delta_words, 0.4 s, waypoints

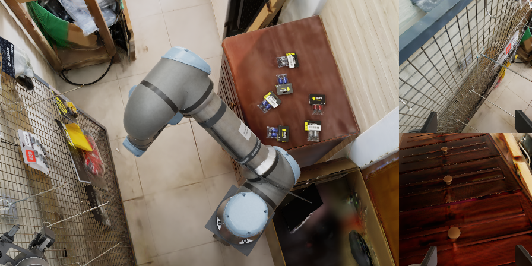R -5 1783 582, 64 73 22, -16 -16 97, 88. L -392 1152 12, -39 88 29, 58 -1 82, 87. Camera 1764, 0 97 24, 100 0 0

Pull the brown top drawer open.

R right 91 down 76 near 30 tipnear 8 ccw 4 tipright 10
